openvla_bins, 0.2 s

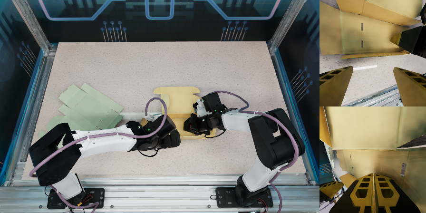R 109 93 1031, -62 26 74, 78 32 54, 0. L 18 134 954, 35 16 92, 93 -20 -31, 84. Camera 951, 0 -50 -86

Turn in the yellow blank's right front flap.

128 128 128 128 128 128 0 128 128 129 130 127 128 233
